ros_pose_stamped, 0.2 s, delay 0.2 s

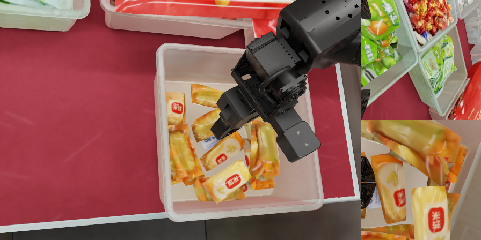R 266 -131 22, -23 -10 -97, -40 92 0, 0. L 271 541 223, 70 -44 -57, -52 -85 1, 92. Camera 157 198 699, 19 -33 -92, -7 -94 33
right_pose: {position: {x: 0.2665, y: -0.1306, z: 0.0218}, orientation: {x: 0.203, y: -0.971, z: 0.024, w: 0.125}}
right_gripper: {position: 0.0000}
left_pose: {position: {x: 0.2709, y: 0.5412, z: 0.2230}, orientation: {x: 0.853, y: -0.239, z: 0.446, w: 0.130}}
left_gripper: {position: 0.0924}

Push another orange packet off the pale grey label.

right_pose: {position: {x: 0.2435, y: -0.1394, z: 0.0225}, orientation: {x: 0.203, y: -0.971, z: 0.023, w: 0.127}}
